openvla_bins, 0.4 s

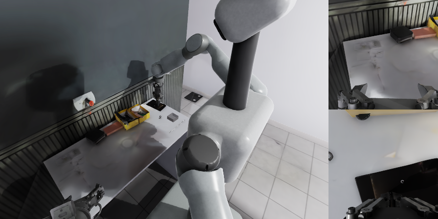R -49 -36 1286, -1 77 63, -67 -48 57, 5. L -287 292 577, -35 2 94, 89 -31 34, 89. Camera 796, 1 -78 -63

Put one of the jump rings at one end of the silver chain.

128 125 126 127 127 129 0 128 128 128 128 128 128 255
